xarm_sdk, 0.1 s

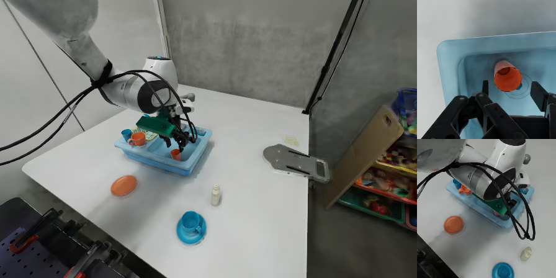R 597 -50 118, 0 1 -100, 1 100 1, 61. Camera 212 -390 564, 70 34 -63, 43 -90 0
arm.set_servo_cartesian([597.3, -49.9, 117.8, 179.5, 0.2, 179.4])
arm.set_gripper_position(584)

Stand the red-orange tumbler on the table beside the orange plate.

arm.set_servo_cartesian([597.3, -49.9, 117.8, 179.5, 0.2, 179.2])
arm.set_gripper_position(576)
